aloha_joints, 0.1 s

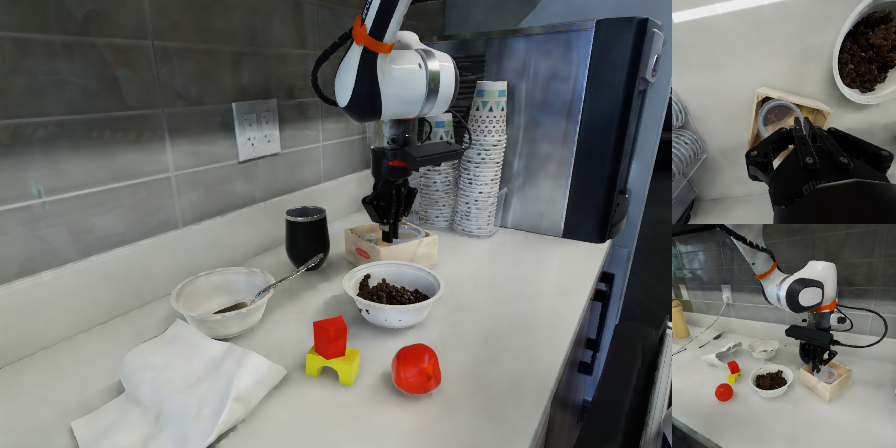R joints 15 18 -30 -132 17 147 -24, 504 -143 71, 0 1 -100, 10 99 1, 8. Camera 89 454 339, 64 -70 -32, -74 -67 -4
[0.268, 0.307, -0.530, -2.310, 0.303, 2.564, -0.413, 0.10]

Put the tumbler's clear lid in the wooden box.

[0.244, 0.370, -0.498, -2.292, 0.339, 2.606, -0.462, 0.00]
